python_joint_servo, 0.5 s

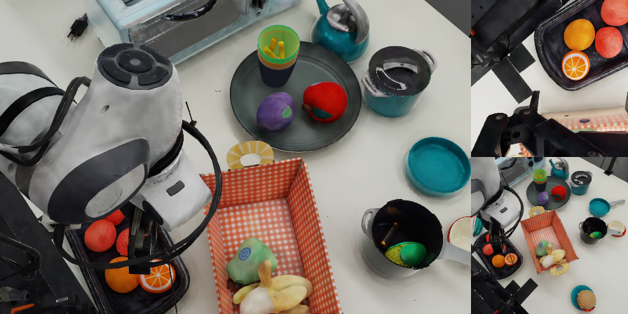R joints 8 -12 -3 -156 -5 135 49, 348 25 190, -17 -5 -98, 63 76 -15, 88. Camera 280 -258 960, 28 35 -89, 78 -63 0
arm.servo_j([0.138, -0.215, -0.046, -2.718, -0.080, 2.348, 0.855])
arm.gripper.move(0.088)

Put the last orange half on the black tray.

arm.servo_j([0.138, -0.235, -0.047, -2.728, -0.077, 2.337, 0.847])
